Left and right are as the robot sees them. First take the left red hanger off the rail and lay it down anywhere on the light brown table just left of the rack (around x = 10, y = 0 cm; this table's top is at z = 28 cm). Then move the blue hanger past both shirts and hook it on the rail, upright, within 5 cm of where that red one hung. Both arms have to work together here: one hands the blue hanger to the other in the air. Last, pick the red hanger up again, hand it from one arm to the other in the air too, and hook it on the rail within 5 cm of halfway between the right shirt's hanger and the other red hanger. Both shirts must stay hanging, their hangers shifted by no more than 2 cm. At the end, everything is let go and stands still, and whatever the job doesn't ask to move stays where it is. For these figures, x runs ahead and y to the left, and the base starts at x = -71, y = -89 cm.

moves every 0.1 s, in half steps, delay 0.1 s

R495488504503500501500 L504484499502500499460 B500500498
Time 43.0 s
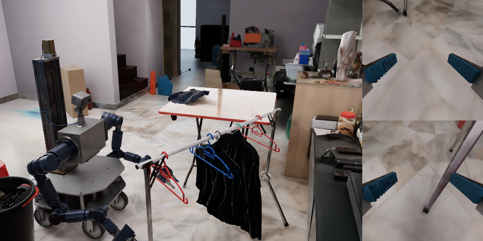C519 R440832609571567477469500405092e318791640 L489842812573565479471501404092e368794853 E500517

R485478507504502501500 L509470495502500499460
R471452515511504503500 L520438492506500498463
R459432523516504503500e485490450 L529408491510498497482
R453414531520506504500e488486441 L534390487511498496493
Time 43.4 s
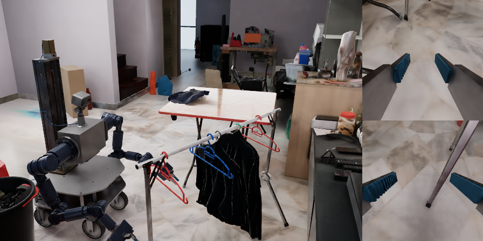C519 R435821613570569481466509406092e317790639 L493830812573565482471507405040e374793851 E500517

R446410529521506506500 L538384486514500498500
R451404536524506503500 L538382474520500496500
R452406540526508504500 L537384463523498493500
R455408552531510505500e552484492 L535392443531498490500
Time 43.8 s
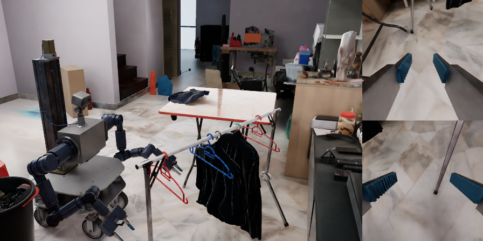C519 R424802620566574490460524412092e321788633 L501806806576565491471522407038e389789842 E500517

R460408559535510506500e566480498 L532400429539500490500
R471422561535510506500 L525412413545500488500
R482434564537510505500 L522424403548500487500
R488448556531508505500 L518436402548500487500
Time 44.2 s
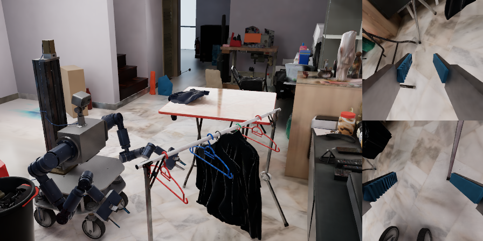C519 R418785634563577506451546426092e334784635 L507789790580558512473553420038e404779825 E500517

R491460545524506503500 L515444407546500488500
R494474529515504502500 L510454424537500491500
R497484516509502501500 L508460437529500491500
R495494506 L503474457519500494500
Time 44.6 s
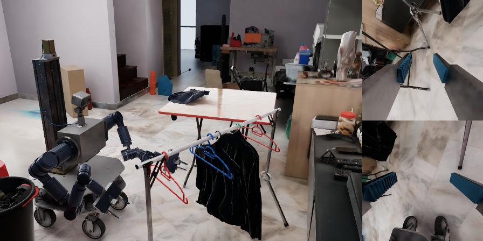C519 R417779641562577514447554435092e342781639 L510781774584546528478576439038e411768810 E500517

Re493498479 L502482472510500497500
Re491498478 L500490487e512482492
L498494492e511490501
L497498499
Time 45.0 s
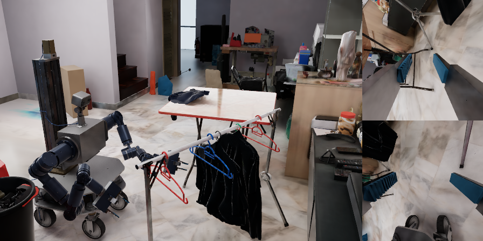C519 R416778641562577514447555435092e342781637 L510778770585544530479579443038e413763806 E500517

L499498498
L499498496
L497498497
hold
R500486500e502484499 L499484498e499484498
R500472500e502472499 L499470498e499470498
R500464500e504464499 L500464500e499466498
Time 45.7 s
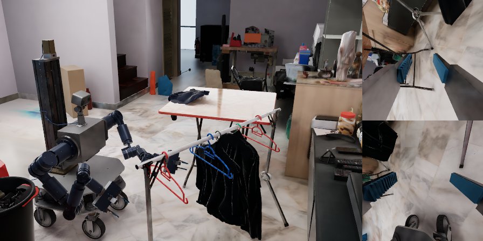C519 R416776641562577514447555435092e341778637 L510776771585544530479579443038e414760806 E500517

R502466499e498464501 L500466500e500464500
R500464500e498460501 L499464498e500460500
R500464500e500462500 L500464500e499462498
R500464500e500462500 L500464500e499464498
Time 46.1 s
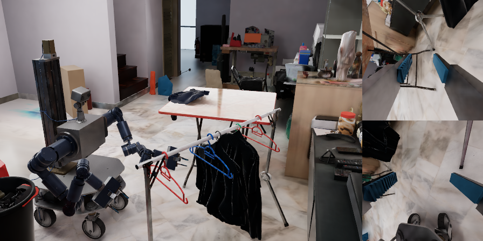C519 R416769641562577514447555435092e342771637 L510768770585544530479579442038e414753806 E500517

R500464500e502462499 L500464500e500464500
R500464500e502464499 L499464498e500464500
R500464500e500462500 L500464500e499464498
R500464500e500462500 L498464501e500464500
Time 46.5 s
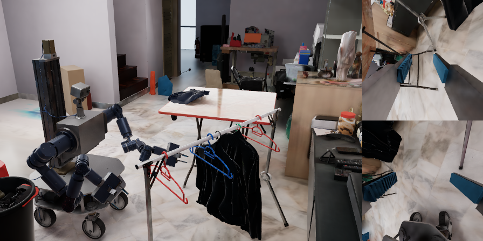C519 R416762641562577514447555435092e341764637 L510761770585544530479579442038e414746806 E500517

R500464500e501462497 L498464501e500464500
R500464500e502464499 L499464498e499464498
R500464500e502464499 L499464498e499462498
R500464500e500462500 L500464500e500462500
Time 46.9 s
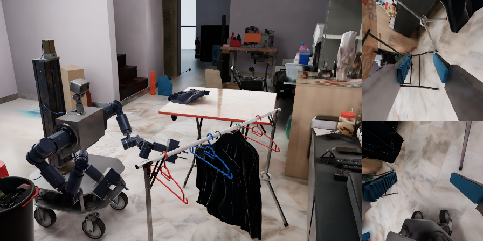C519 R416755641562577514447555435092e342758637 L510754770585544530480579442038e414740806 E500517

R500464500e500462500 L500464500e500464500
R500464500e502462499 L500464500e499464498
R500466500e494462502 L500466500e497460499
R500464500e492458502 L500464500e498456501
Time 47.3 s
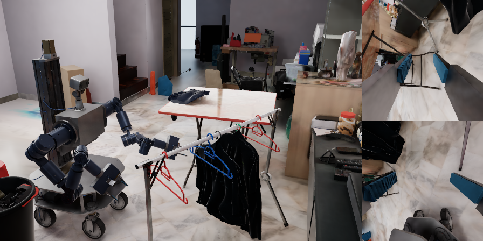C519 R416748641562577514447555435092e342751637 L510747770585544530479579442038e414733806 E500517

R500464500e498460501 L500464500e499460498
R500464500e502462499 L499464498e499464498
R500464500e502462499 L497464499e499464498
R502464499e494460502 L500466500e496460501
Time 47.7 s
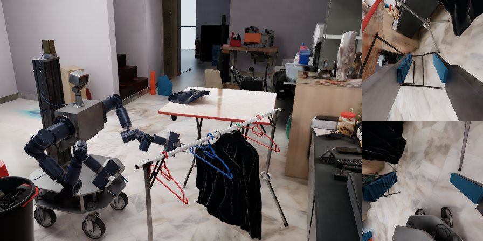C519 R416741641562577514447555435092e342744637 L510741770585544530479579442038e414726806 E500517

R500464500e492458502 L500464500e496456501
R500464500e496462501 L500464500e498460501
R500464500e500462500 L500464500e500462500
R500464500e502462499 L499464498e499464498
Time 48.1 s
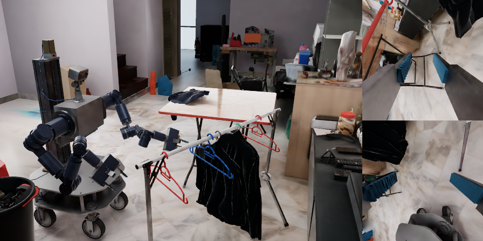C519 R416734641562577514447555435092e341737637 L510734770585544530479579442038e414719806 E500517

R500464500e502464499 L500464500e499464498
R500464500e500464500 L500464500e500464500
R500464500e500462500 L498464501e500464500
R500464500e500462500 L498464501e500464500
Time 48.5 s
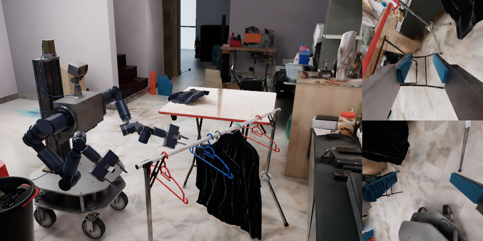C519 R416727641562577514447555435092e341729637 L510726770585544530479579442038e414711806 E500517

R500464500e502464499 L500464500e499464498
R500464500e502464499 L499464498e499462498
R500464500e500464500 L499464498e499462498
R500464500e500464500 L500464500e500462500
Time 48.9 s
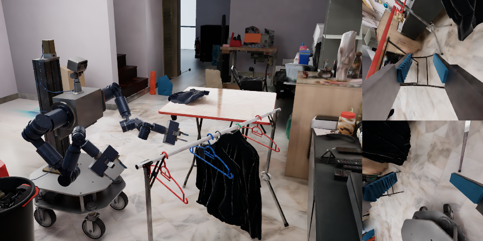C519 R416720641562577514447555435092e341722637 L510719770585544530479579442038e414704806 E500517

R500464500e502464499 L500464500e500464500
R499464498e502464499 L500464500e499464498
R500464500e500464500 L500464500e499464498
R500464500e500462500 L499464498e500462500
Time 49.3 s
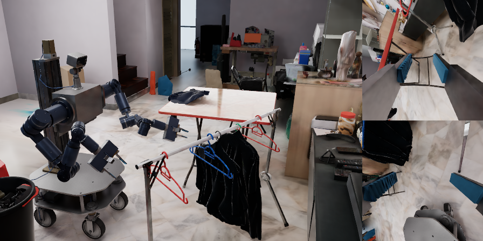C519 R416713641562577514447555435092e341715637 L510712770585544530479579442038e414697806 E500517

R500464500e500462500 L499464498e500462500
R500464500e502464499 L500464500e500464500
R500464500e502464499 L500464500e500464500
R500464500e500464500 L500464500e500464500
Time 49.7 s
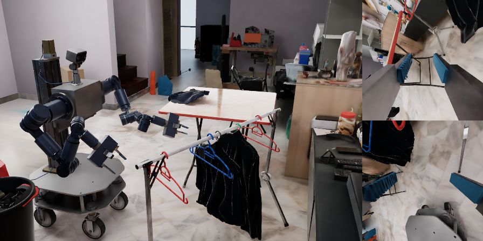C519 R416706641562577514447555435092e341708637 L510706770585544530479579442038e414690806 E500517

R500464500e500462500 L498464501e500464500
R500464500e500462500 L498464501e500464500
R500464500e502464499 L500464500e499464498
R500464500e502464499 L500464500e499464498
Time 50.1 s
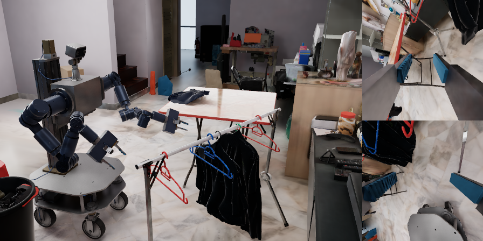C519 R416699641562577514447555435092e341701637 L510698770585544530479579442038e414683806 E500517

R500464500e502464499 L499464498e499462498
R500464500e500462500 L499464498e499462498
R500464500e499464498 L500464500e499462498
R500464500e502462499 L500464500e500464500
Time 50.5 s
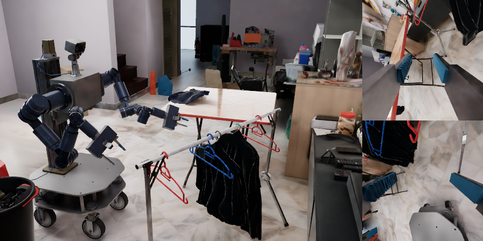C519 R416692641562577514447555435092e341694637 L510691770585544530479579442038e414676806 E500517

R500464500e502464499 L500464500e500464500
R500464500e502464499 L500464500e500462500
R500464500e500462500 L500464500e500462500
R500464500e500462500 L500464500e499462498
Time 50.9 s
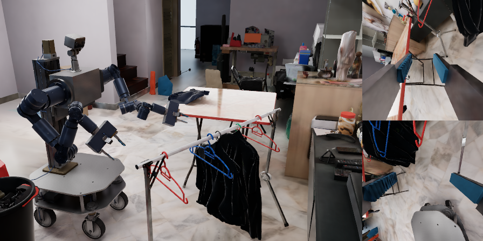C519 R416685641562577514447555435092e342688637 L510684770585544530479579442038e414670806 E500517

R500464500e502462499 L499464498e499464498
R500464500e502464499 L499464498e499464498
R502476499e494474502 L500476500e498472501
R500488500e494484502 L500488500e498482501
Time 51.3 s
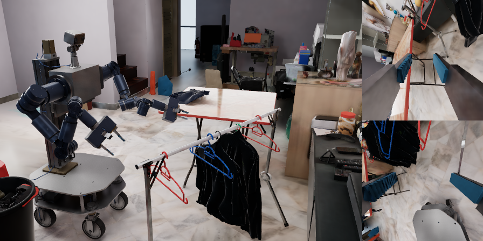C519 R416678641562577514447555435092e343682637 L510678770585544530480579442038e414665806 E500517

Re495494504 Le498492501
Re493496504 Le496494499
Re492496502 Le496494499
Re492494502 Le498494501
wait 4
R500486500e500484500 L500486500e500486500
R500472500e500470500 L500472500e500472500
R502466499e494462502 L500466500e498460501
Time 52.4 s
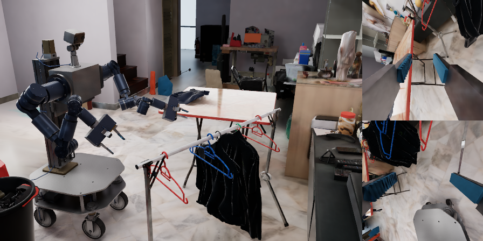C519 R416676641562577514447555435092e343679636 L510676770585544530479579442038e414661806 E500517

R500464500e492458502 L500462500e496456501
R500464500e498460501 L500462500e497460499
R500464500e500462500 L500464500e500464500
R500464500e502462499 L500466500e500464500
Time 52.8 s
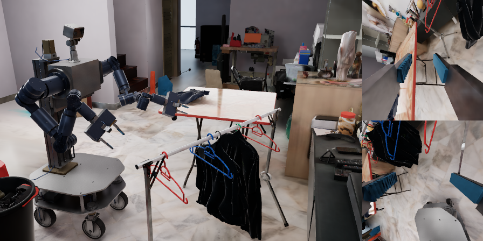C519 R416669641562577514447555435092e342672636 L510668770585544530480579442038e414654806 E500517

R500464500e502462499 L500464500e500464500
R500464500e500462500 L500464500e500464500
R500464500e500462500 L500464500e500464500
R500464500e500462500 L500464500e500464500
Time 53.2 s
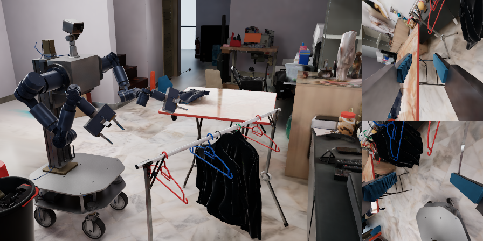C519 R416662641562577514447555435092e342665636 L510662770585544530479579442038e414647806 E500517

R500466500e495462504 L500466500e498460501
R500464500e493458504 L500464500e498456501
R500464500e498460501 L500464500e498460501
R500472500e500472500 L500472500e499472498
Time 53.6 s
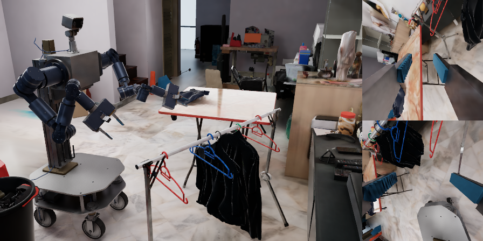C519 R416655641562577514447555435092e343659636 L510654770585544530479579442038e414641806 E500517

R500486500e502486499 L500486500e500486500
Re498496501 Le498494501
Re496496501 Le497496499
Re496496501 Le498496501
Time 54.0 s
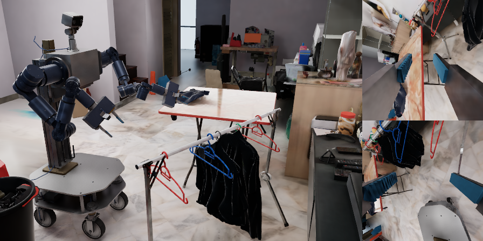C519 R416653641562577514447555435092e343657636 L510653770585544530479579442038e414639806 E504523

Re496496501 Le498496501
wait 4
E585684
E585684
E543642
E508572
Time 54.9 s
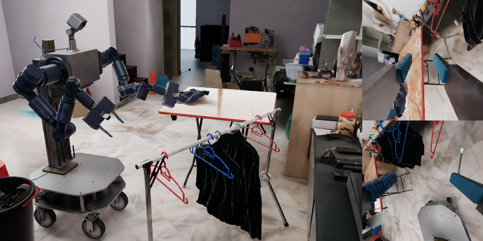C519 R416653641562577514447555435092e343657636 L510653770585544530479579442038e414639806 E516543

E501519
hold
hold
B504502498
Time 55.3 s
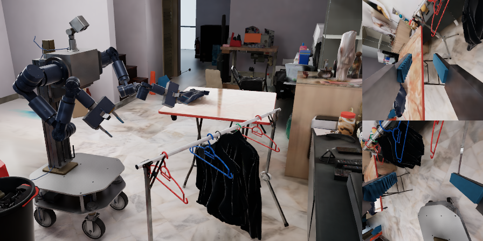C519 R416653641562577514447555435092e343657636 L510653770585544530479579442038e415639806 E517554

B508505496
B513508495
B516510494
B518511493
B518511493
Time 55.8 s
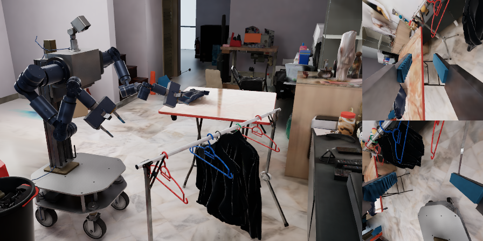C519 R419653641562577514447555436092e345657637 L513653769585544529479579443038e418639805 E517554

B518511493
B518511493
B518511493
B518511493
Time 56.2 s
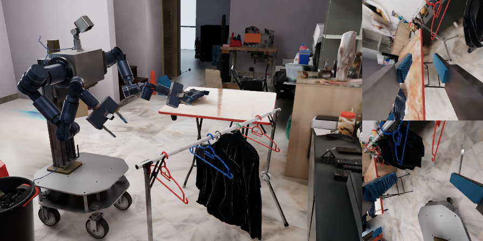C519 R422653640563577513446555436092e348657637 L518653768585544528478579443038e424639805 E517554

B518511493
B518511493
B518511494
B518511493
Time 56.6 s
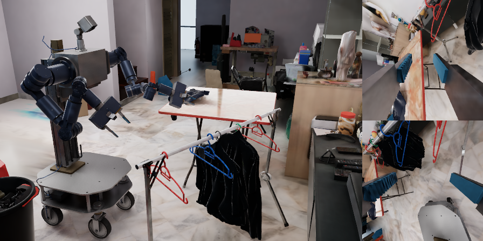C519 R425653640563577512445555437092e352657638 L523653766586544527477579443038e429639805 E517554

B518511493
B518511493
B518512493
B518512493
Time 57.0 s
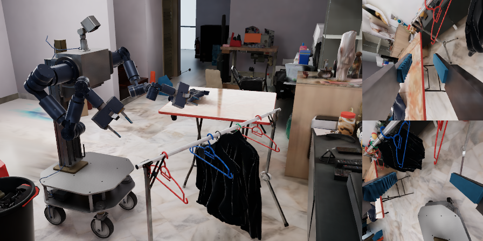C519 R429653640563577511444555438092e355657639 L528653765586544526477579443038e435639805 E517554

B518512493
B518511493
B518511493
B518511493
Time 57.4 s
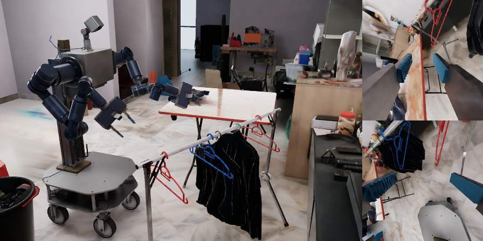C519 R432653640563577510443555438092e358657640 L533653763586544525476579444038e440639804 E517554

B518511493
B518511494
B518511494
B518511493
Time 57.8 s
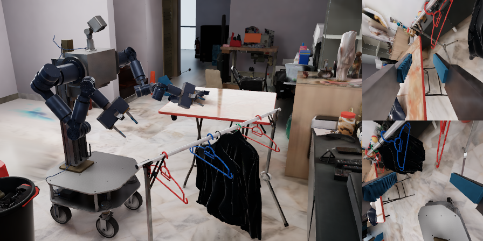C519 R435653639563577510443555439092e362657640 L538653762587544524475579444038e445639804 E517554

B518512493
B518512493
B518512493
B518511493
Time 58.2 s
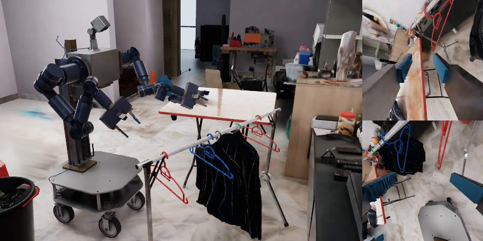C519 R439653639563577509442555440092e365657641 L543653760587544522474579444038e451639804 E517554

B518511493
B518511493
B518511493
B518511493
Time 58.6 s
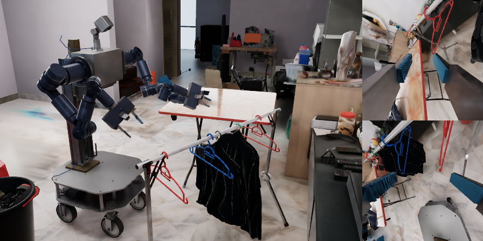C519 R442653639563577508441555441092e369657641 L548653758587544521474579445038e456639803 E517554

B518511493
B518512493
B518512493
B518512493
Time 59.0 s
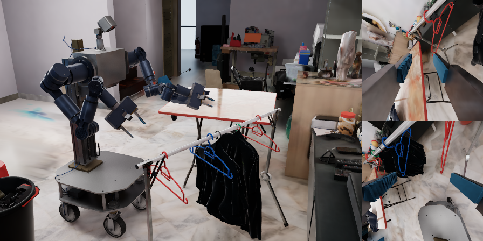C519 R446653638563577507440555441092e372657642 L553653756588544520473579445038e462639802 E517554

B518512493
B518511493
B518511493
B518511493
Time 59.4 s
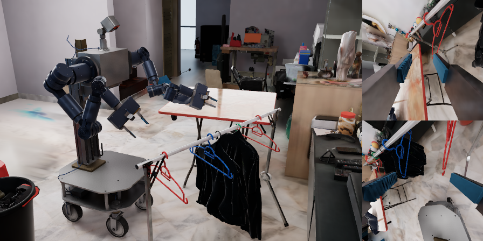C519 R449653638564577506440555442092e376657642 L558653755588544519472579445038e467639802 E517554

B518511493
B518511493
B518511493
B518512493
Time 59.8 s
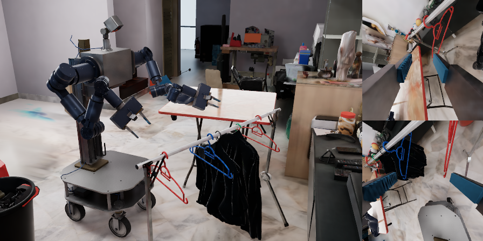C519 R452653637564577506439555443092e379657643 L563653753588544518472579446038e473639801 E517554

B518512493
B518512493
B518512494
B518511493
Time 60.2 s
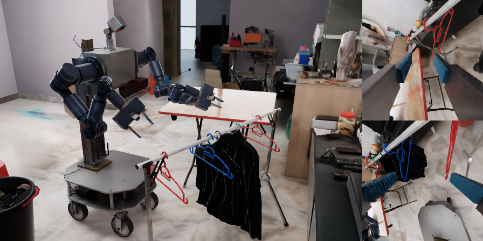C519 R456653637564577505438555444092e383657643 L568653751588544517471579446038e478639800 E517554

B518511493
B518511493
B517511493
B517512493
